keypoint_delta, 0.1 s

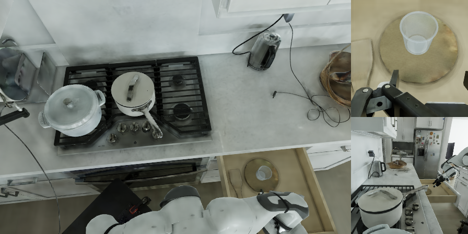R 459 1137 177, 8 72 69, 99 2 -13, 88. Camera 1050, 0 89 46, 100 0 0

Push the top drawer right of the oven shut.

R495478464499498499491495510
